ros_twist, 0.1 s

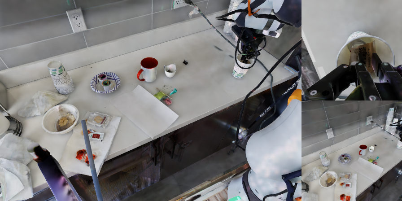R 521 -382 105, 0 1 -100, 98 -20 0, 20. Camera -22 374 747, 58 -25 -78, -39 -92 0

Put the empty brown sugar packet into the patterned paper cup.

twist: {linear: {x: 0.000, y: -0.002, z: 0.009}, angular: {x: 0.00, y: 0.00, z: 0.00}}
gripper: {position: 0.020}
